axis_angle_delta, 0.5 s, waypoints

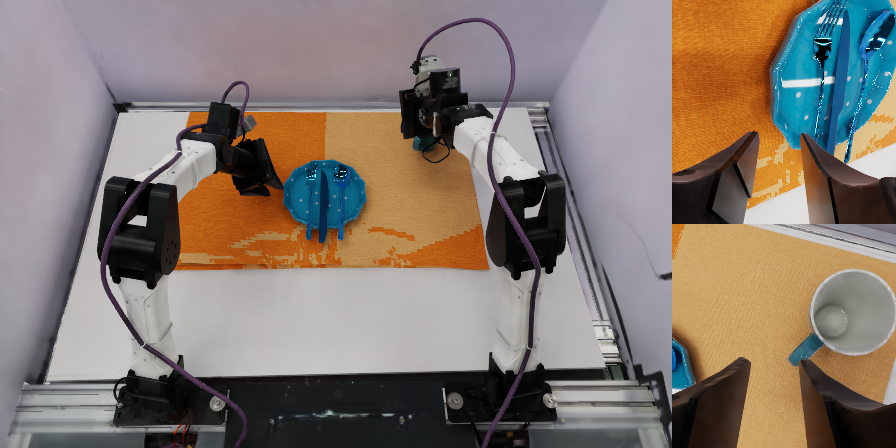R 573 -179 146, 74 22 -64, 25 -97 -4, 39. L 456 140 76, 38 -45 -81, 6 -86 51, 33. Camera -168 11 964, 51 -1 -86, -1 -100 1

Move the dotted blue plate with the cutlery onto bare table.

right position: 7.4 -9.1 0.6; rotation: -0.01 -0.78 0.62 8.7; gripper: 3.9
left position: 0.1 -0.2 -0.8; rotation: 0.25 0.32 0.91 0.3; gripper: 3.3
